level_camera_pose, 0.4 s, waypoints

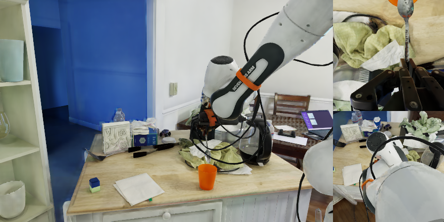R 168 297 872, -1 87 49, -100 0 -3, 8. Camera 507, 0 23 97, 100 -2 0
R542574468499587549400500497008

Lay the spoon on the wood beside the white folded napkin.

R517590474502600501401502488000
